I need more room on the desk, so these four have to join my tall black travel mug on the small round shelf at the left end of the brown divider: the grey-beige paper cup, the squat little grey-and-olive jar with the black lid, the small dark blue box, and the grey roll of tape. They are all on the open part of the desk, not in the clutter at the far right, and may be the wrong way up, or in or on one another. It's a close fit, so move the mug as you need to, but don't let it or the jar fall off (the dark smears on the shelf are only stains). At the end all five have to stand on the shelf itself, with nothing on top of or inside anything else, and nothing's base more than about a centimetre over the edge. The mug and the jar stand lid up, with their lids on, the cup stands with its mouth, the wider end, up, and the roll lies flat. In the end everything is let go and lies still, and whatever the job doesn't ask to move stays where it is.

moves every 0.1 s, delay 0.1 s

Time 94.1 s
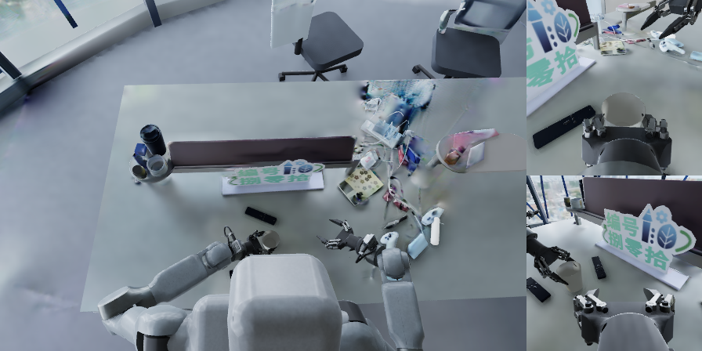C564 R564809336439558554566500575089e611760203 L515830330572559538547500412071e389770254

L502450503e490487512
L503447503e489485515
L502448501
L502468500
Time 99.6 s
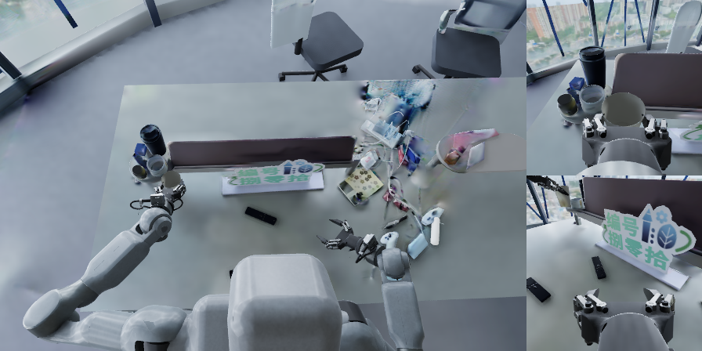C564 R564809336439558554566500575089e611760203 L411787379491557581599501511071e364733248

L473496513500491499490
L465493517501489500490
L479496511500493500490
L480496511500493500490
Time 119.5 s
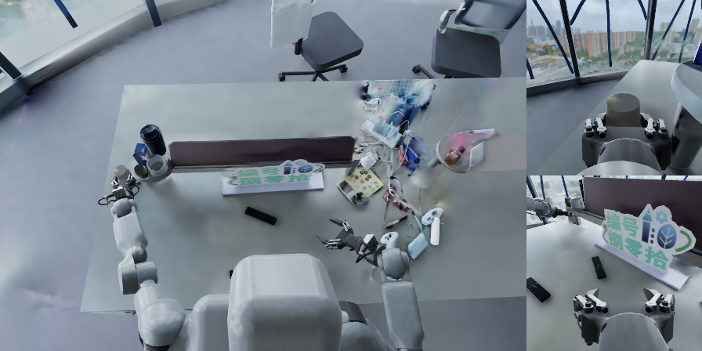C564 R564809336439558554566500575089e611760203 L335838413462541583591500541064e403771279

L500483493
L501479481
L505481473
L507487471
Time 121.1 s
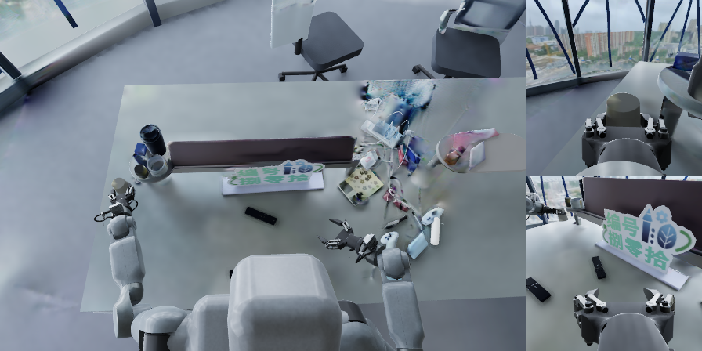C564 R564809336439558554566500575089e611760203 L341829392463541583591500541064e401781250

L499498498
L498498499
L498498499
L498499499
hold
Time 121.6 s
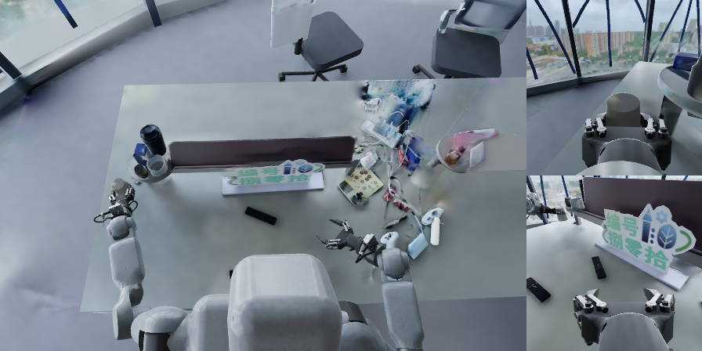C564 R564809336439558554566500575089e611760203 L341829391463541583591500541064e400781248

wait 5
L505500495495504505490
L510500489490509510490
L513499488489512512490
L516500489489512512490
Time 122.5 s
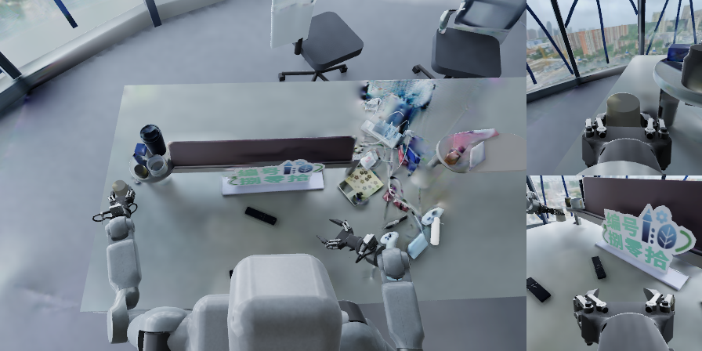C564 R564809336439558554566500575089e611760203 L343829388466546582594514531064e396778244

L516501488489512512490
L516500488489512511490
L514500487489512511490
L516500488489512511490
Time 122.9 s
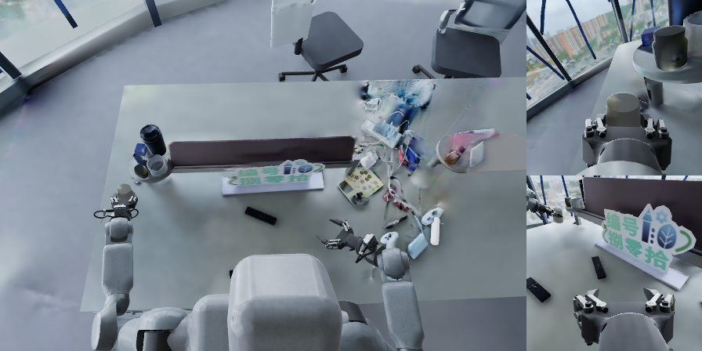C564 R564809336439558554566500575089e611760203 L348829382471554579594533512064e388772239

L516502488488512512490
L516502488489512512490
L515502487489512511490e478475497
L515503486488512511490e478473499
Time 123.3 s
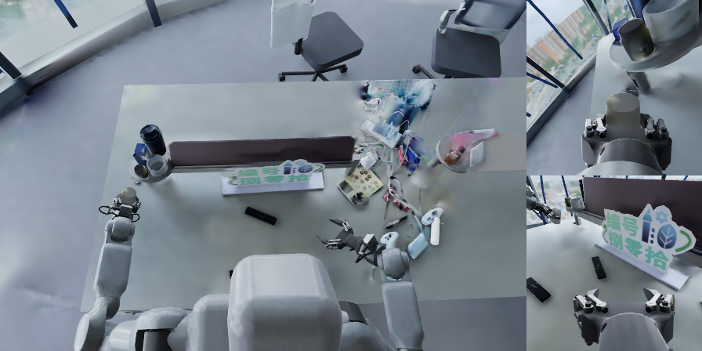C564 R564809336439558554566500575089e611760203 L353829377473563573587549490064e381764237

L515502487488512512490
L516501489489512511490
L516500489489513511490
L514500489489512512490
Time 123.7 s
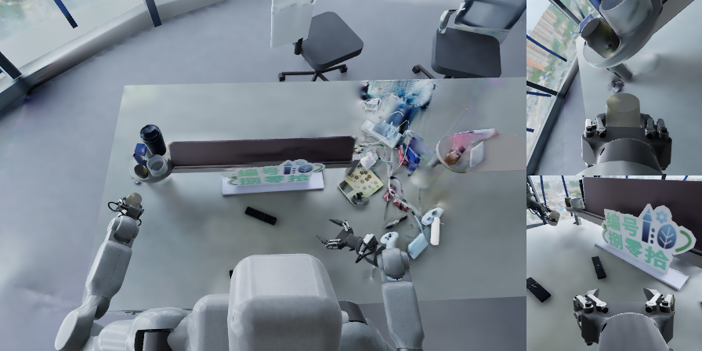C564 R564809336439558554566500575089e611760203 L358830371474570566574558467064e373754238

L515501489489512511490
L516502489489512511490
L513501488489512512490
L515502488489512511490
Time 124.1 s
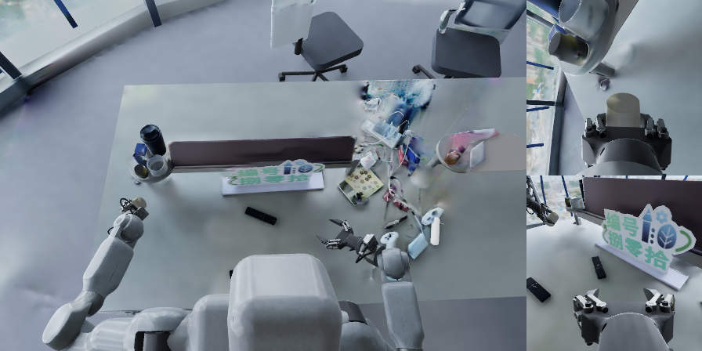C564 R564809336439558554566500575089e611760203 L363831365472576558556562446064e370750239

L514501488489511511490
L513502488489510511490
L516506484488510510490e512520498
L513503487489511511490
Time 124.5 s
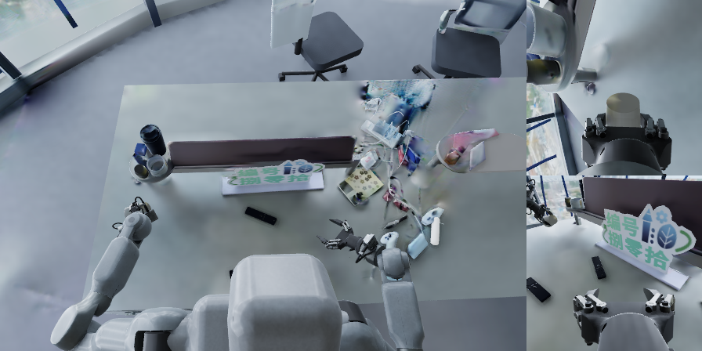C564 R564809336439558554566500575089e611760203 L368832360468581549536559427064e372753240

L515503490490512511490
L514503489489512511490
L514503488489511511490e502503508
L514502489489511511490e506509506
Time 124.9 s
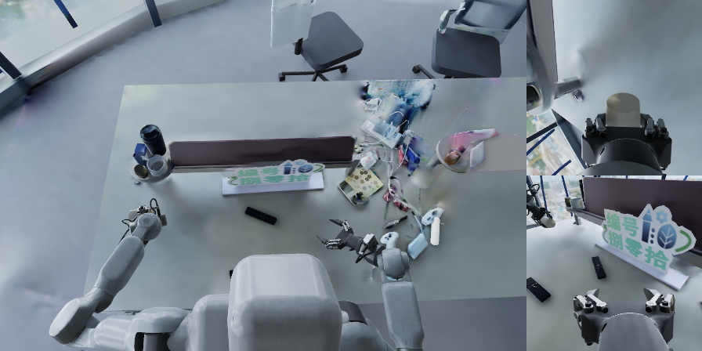C564 R564809336439558554566500575089e611760203 L372833355461582542513550414064e372752244

L517505488489511510490
L515505489489512511490
L514509490490511510490
L512513492492509507490e511516502
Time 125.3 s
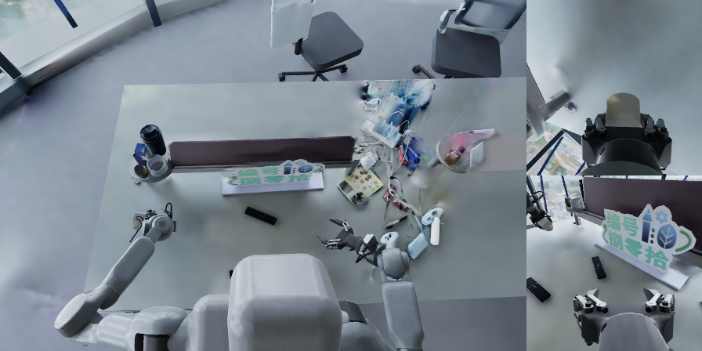C564 R564809336439558554566500575089e611760203 L377836349454582535493536407064e374754246

L509512494494506505490e512518498
L504513495497502502490
L501510499
L500510499
